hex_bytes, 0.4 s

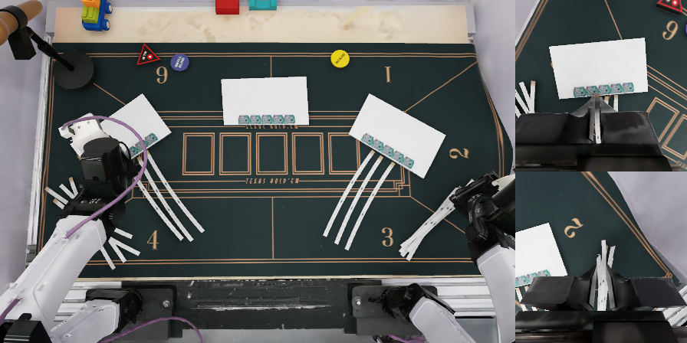R 501 768 43, 48 74 47, 69 2 -72, 20. L -314 767 126, -32 73 60, 86 -4 51, 8. Camera 813, 1 99 12, 100 -1 0

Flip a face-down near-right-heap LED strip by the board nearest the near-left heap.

7E48028197FE809801CBC7A37D68368137BA812FEC
